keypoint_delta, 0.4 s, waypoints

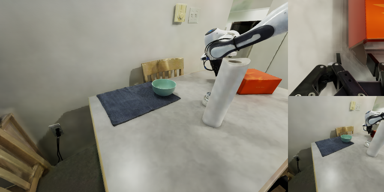R 567 326 829, 47 88 8, 1 9 -100, 49. Camera 373, -1 51 86, 100 2 0

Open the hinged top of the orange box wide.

R501502498500504452499495549
